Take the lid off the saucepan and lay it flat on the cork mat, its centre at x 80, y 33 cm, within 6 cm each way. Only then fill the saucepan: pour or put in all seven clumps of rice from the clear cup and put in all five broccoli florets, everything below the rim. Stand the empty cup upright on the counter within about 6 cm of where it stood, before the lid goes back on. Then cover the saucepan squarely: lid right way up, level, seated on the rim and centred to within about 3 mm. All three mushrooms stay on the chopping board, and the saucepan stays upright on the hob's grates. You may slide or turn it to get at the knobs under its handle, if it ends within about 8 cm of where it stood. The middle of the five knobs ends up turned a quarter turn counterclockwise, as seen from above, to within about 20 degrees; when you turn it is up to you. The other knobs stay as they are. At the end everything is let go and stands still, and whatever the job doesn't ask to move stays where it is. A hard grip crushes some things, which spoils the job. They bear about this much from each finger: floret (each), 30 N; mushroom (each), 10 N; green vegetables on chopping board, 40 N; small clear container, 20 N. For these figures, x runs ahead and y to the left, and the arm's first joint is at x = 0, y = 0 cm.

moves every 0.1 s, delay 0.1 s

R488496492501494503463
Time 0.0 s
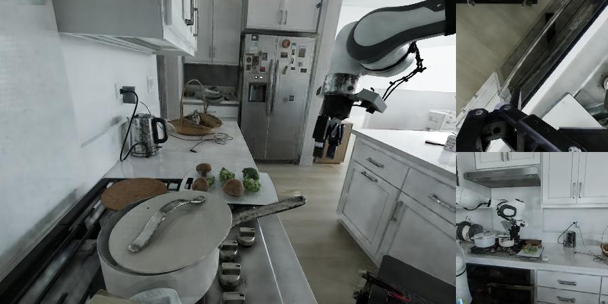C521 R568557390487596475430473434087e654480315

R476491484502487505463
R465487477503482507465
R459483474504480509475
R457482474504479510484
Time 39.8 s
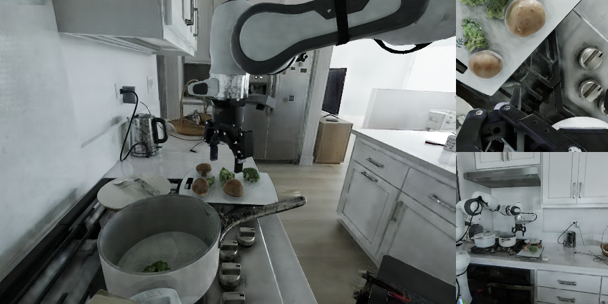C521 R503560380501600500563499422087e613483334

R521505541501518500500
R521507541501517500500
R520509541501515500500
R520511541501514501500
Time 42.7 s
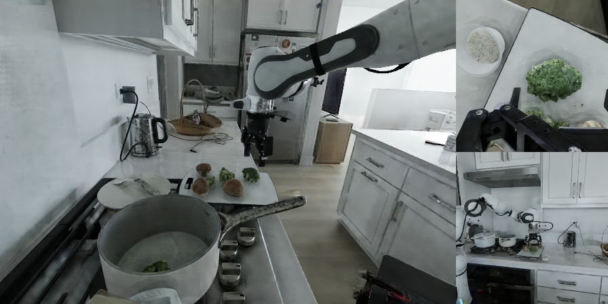C521 R525575422500600500543500410087e614485343

hold
hold
hold
hold
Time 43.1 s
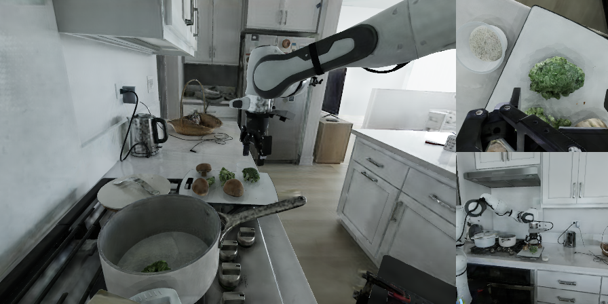C521 R525574422500600500543500410087e613485343

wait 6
R504514499
R506528499
R506537499
R503541501
R501534501
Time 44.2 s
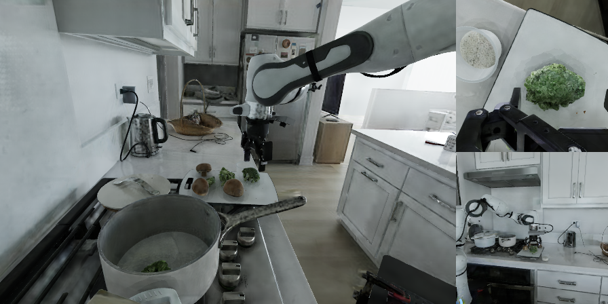C521 R526582421502600499542498409087e612486344

R499526501
R499515501502499502500
R498507501502499503500
R498502501502499503500
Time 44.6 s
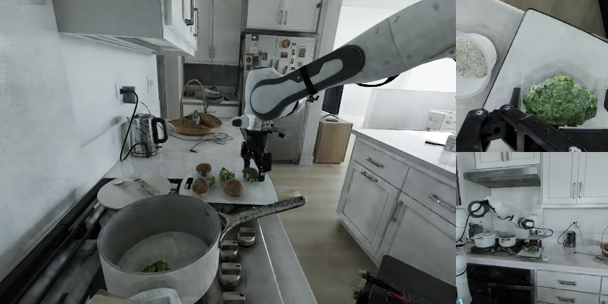C521 R527589422503600499543498410087e610487345

R498501501502500503500
R499501500502500503460
R499501500502500502460
R500500499501500502460
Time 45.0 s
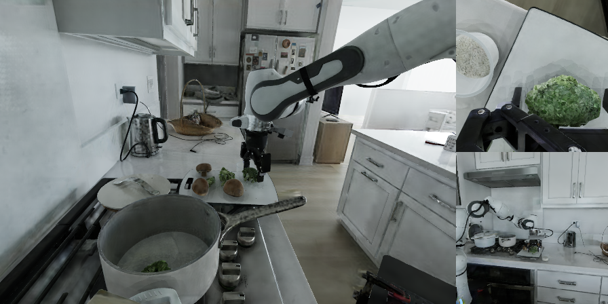C521 R526589422502600500543499410075e610487345

R501499498500500501460
R501498498500500501462
R501499498500500501468
R501499498500500500468
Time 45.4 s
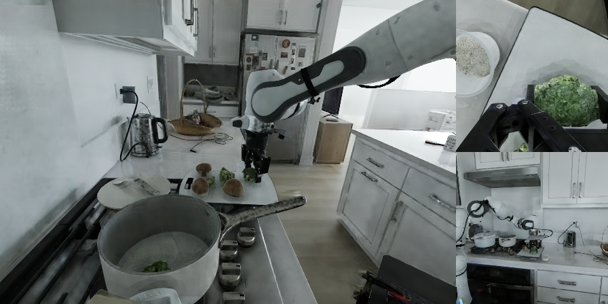C521 R526589422501600501543500410060e611486345

R501499499500500500468
hold
hold
hold
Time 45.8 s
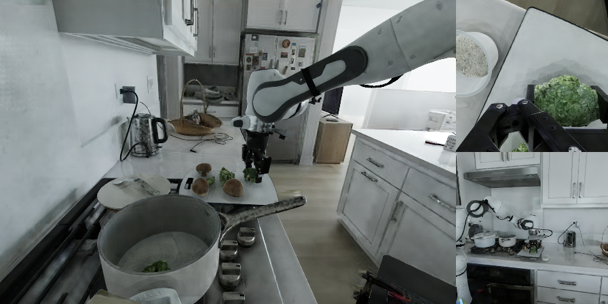C521 R526589422500600501543500410060e612486344

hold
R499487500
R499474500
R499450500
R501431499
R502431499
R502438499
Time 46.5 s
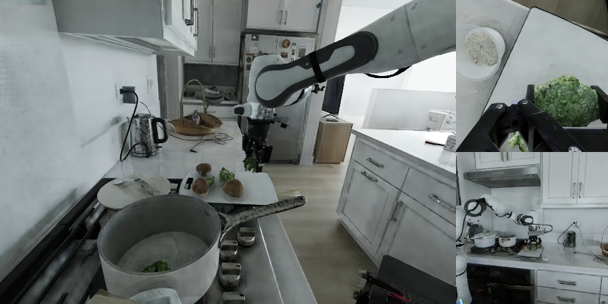C521 R526573422498600501543502410053e615484343

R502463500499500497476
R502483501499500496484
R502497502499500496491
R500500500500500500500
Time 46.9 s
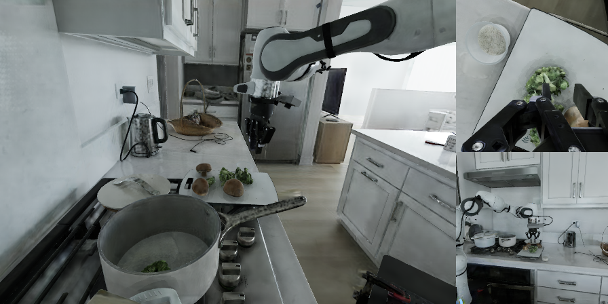C521 R526563421497600501543502410028e617483341

hold
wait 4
R498503500500508500540
R497505500500517500540
R495507500499525500539
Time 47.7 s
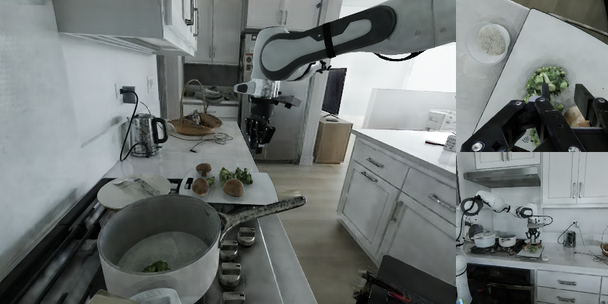C521 R526563421497600501539502408039e617483341

R494508500499528499531
R492509500499530499522
R490510501499531499514
R489511501500531499505
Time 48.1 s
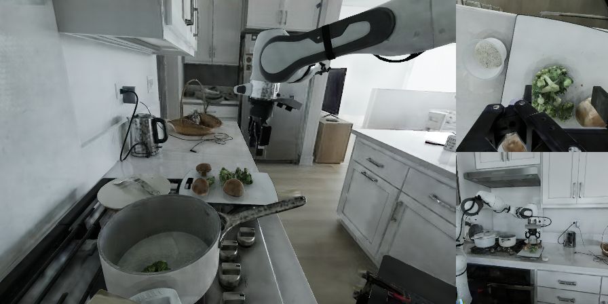C521 R525565421497600501513501401070e617483341

R489511501500531499500
R488511501500531499500
R489510501500531499500
R489510501500531498500
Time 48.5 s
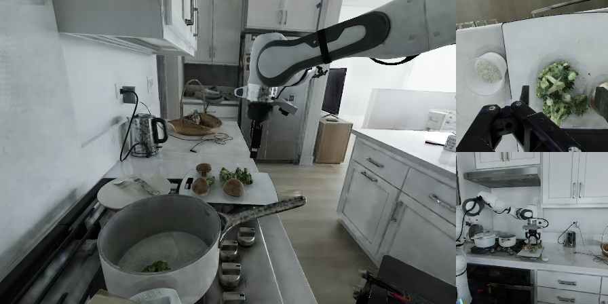C521 R524567420497600501484500401070e616484342

R489510502500531498500
R489510503500531498500
R489510504500531498500
R489509505500531498500
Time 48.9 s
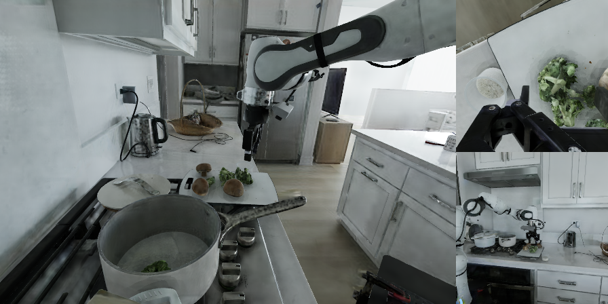C521 R522570420498600500456499410070e614484342

R489509505500531498500
R488508505500531498500
R487508505500531498500
R487508505500528499500
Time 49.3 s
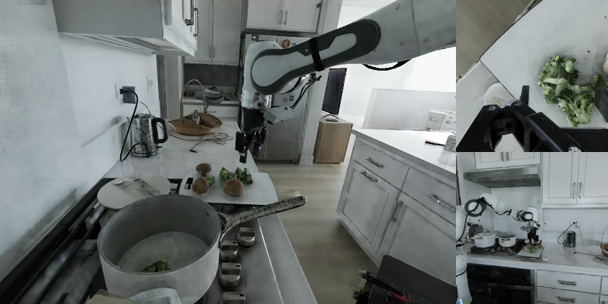C521 R521572420499600500432499427070e613485343

R488507505500526499500
R489505505500518499500
R491503504500512499500
R491502504500507499500
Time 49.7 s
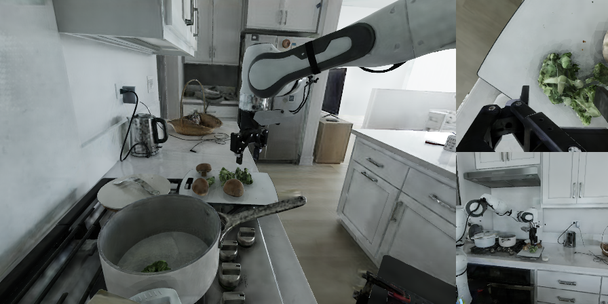C521 R520573420499600500420499440070e611486343

R492501504500505499500
R492501503500504499500
R492502503500504499500
R493502502500503499500
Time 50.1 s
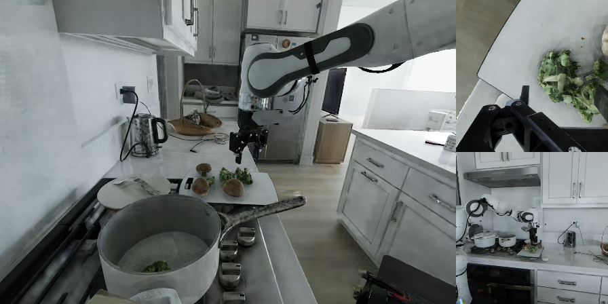C521 R519573420499600500418499443070e610486343

R496502501
hold
hold
R503498499
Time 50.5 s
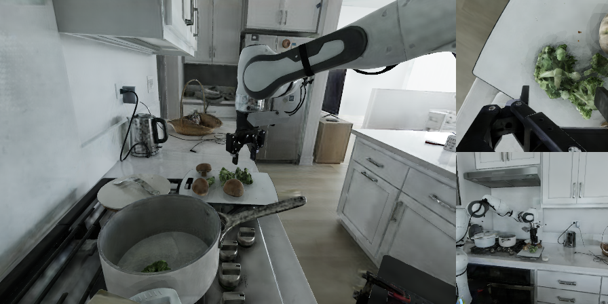C521 R517574421499600501417500444070e609487344

R503498498
R503498498
R503499498
R502499498
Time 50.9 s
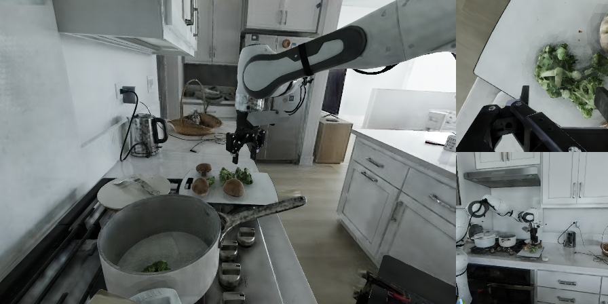C521 R517574421500600501417500444070e609487344

R502500498
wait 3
R503509494
R506519489499499500500
R505519489
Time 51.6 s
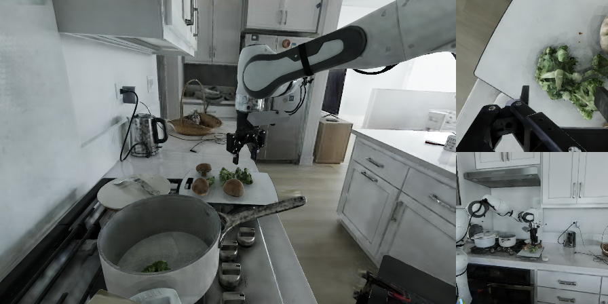C521 R518575420501600500417501444070e608487344

R503523492
R500523496
R498524498502499503500
R497520499502499503500
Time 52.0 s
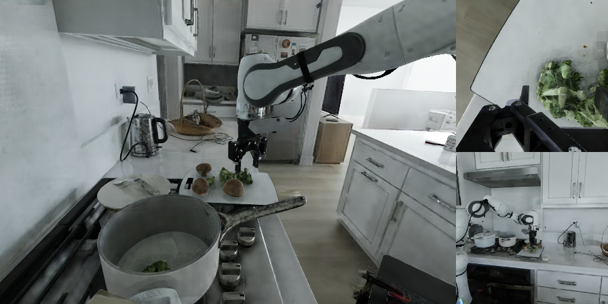C521 R520581418502600498417501444070e608487344

R496519500502499502500
R495517501502499502500
R495516502502499502500
R494516502502499502500
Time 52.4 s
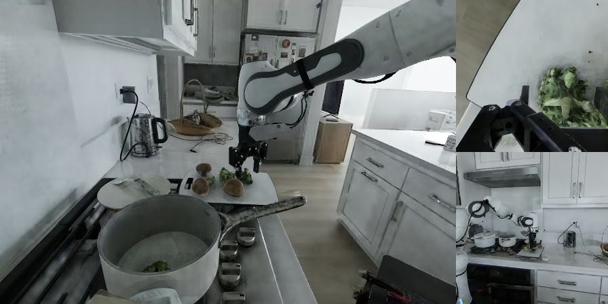C521 R521585418503600498417501444070e608487344

R494516502502499503500
R494513502502499503500
R494512502502499503500
R494512502502499502500
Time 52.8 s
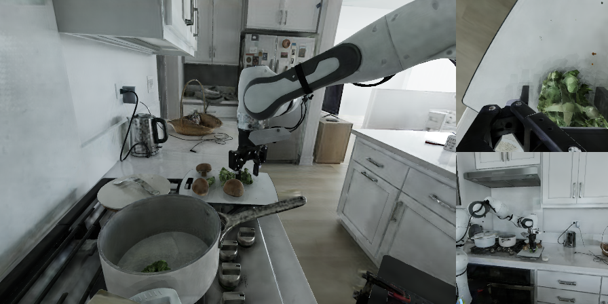C521 R521587418502600498417501444070e608487344

R494510502
R494509502
R494508503502499502500
R494507503502499502500
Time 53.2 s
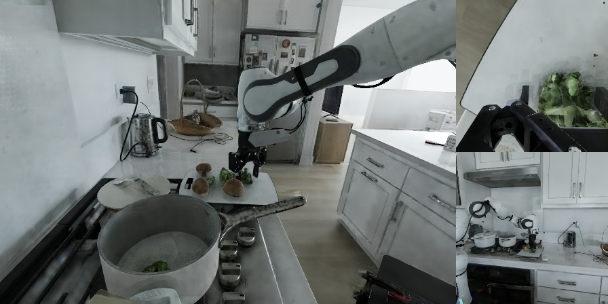C521 R520589418502600498417501444070e607488344

R496506502501499502460
R498504501501499501460
R499501501500499501463
R500500501500499501472
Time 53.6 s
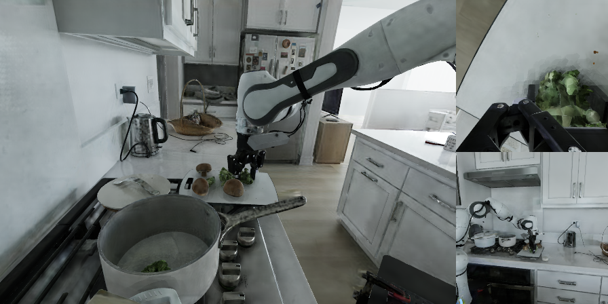C521 R519590418501600500417500444049e607488344

R500499501500500500481
R501499501500500500488
R501499500500500500488
R501499500500500500488
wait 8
R501486500
R501473500
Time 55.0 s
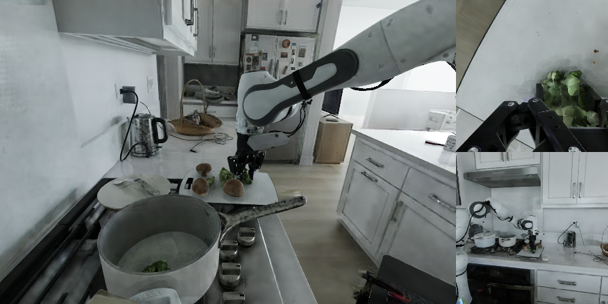C521 R519590418500600500417500444042e608487344

R501450500
R502431499
R503430499
R504438500
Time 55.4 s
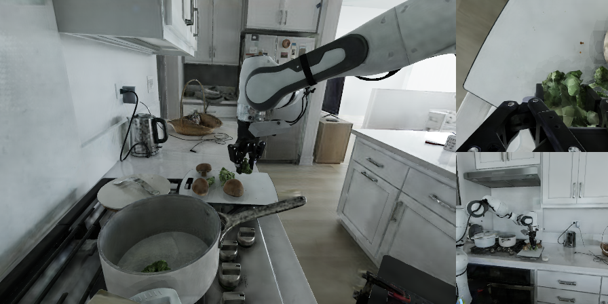C521 R518575418498600500417498444042e610486343

R505462501499500497490
R504483502500500496490
R504497502500500496490
R503502502500500496490
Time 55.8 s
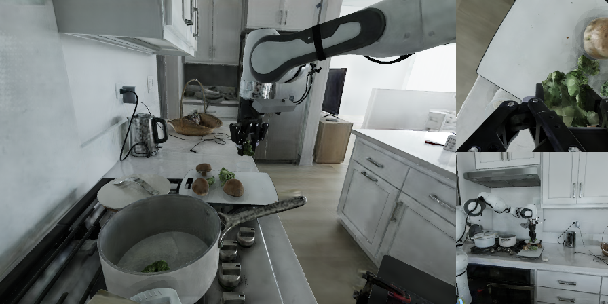C521 R518564418497600500417497444042e613485341

R503502502500500496490
R503502502500500496490
R502502503500500496490
R501501503
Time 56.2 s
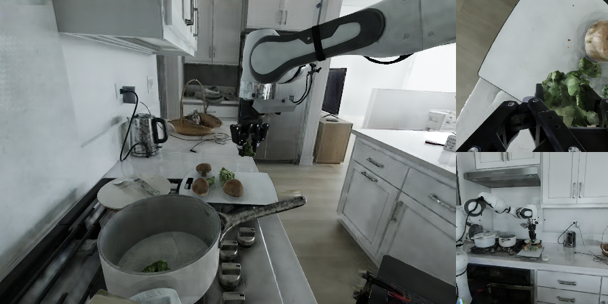C521 R519565418499600499418499443042e613485342

R499500503
R499499502
hold
hold
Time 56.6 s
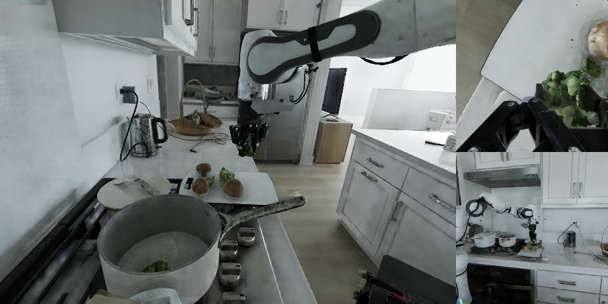C521 R519565418501600500418500443042e611485342

hold
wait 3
R495495487499498499490
R488491474499494498490
R482486463498491498490
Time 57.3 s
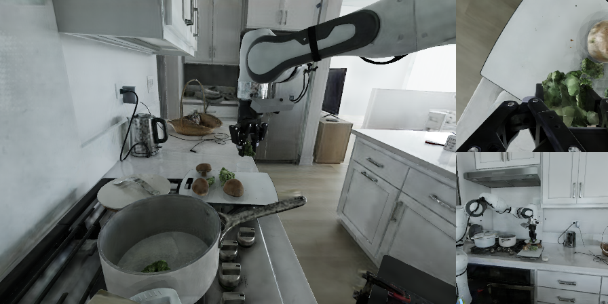C521 R518565416501600499418500442042e611485342

R479484457498489498490
R479483455498488497490
R480484457499488497490
R481485457499488497490
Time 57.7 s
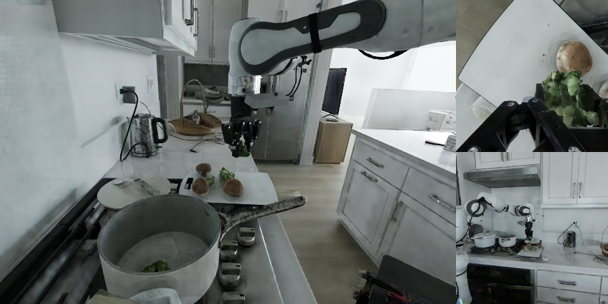C521 R512560403505600497425501434042e610486340

R480487457499488497490
R480489458498488497490
R480492458498487497490
R479494458498487497490
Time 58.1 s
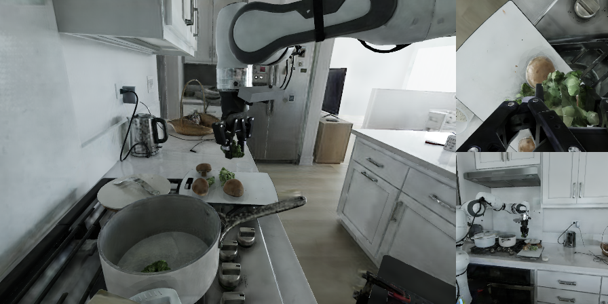C521 R506556389508600495432502427042e608486338

R478496459498487497490
R477498458498486497490
R477499458498486497490
R477500458498486497490
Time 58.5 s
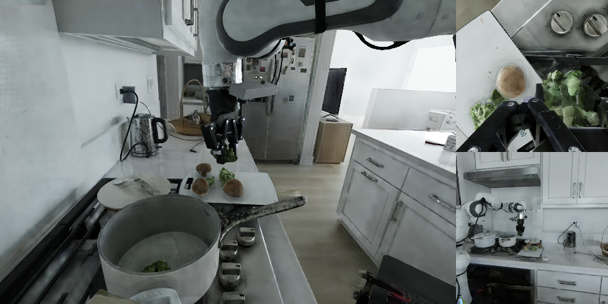C521 R501555376512599494440503420042e604487336

R477500458498486497490
R477500458498486497490
R476500458497485497490
R476500458497485497490
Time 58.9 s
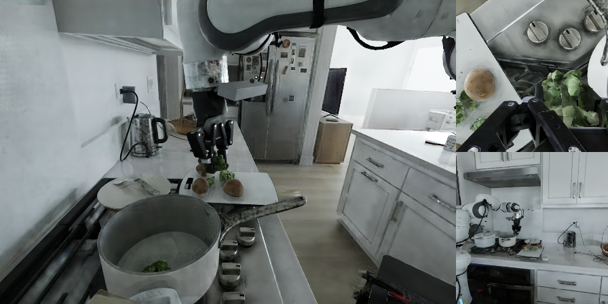C521 R495555362516599494450503414042e600489334

R475500458497485497490
R475500458498486497490
R475501457498486497490
R475503456497485497490
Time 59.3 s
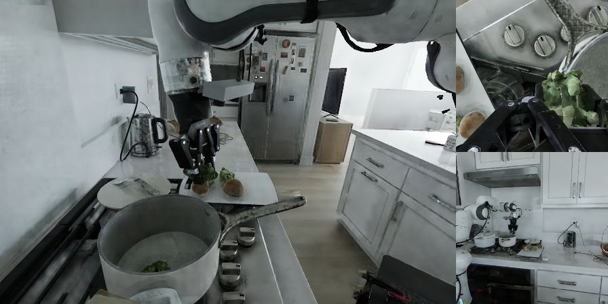C521 R490554349520598494460502408042e593493332

R475504456497485497490
R478513459497485497490
R481522462498486498490
R484528464498487498490
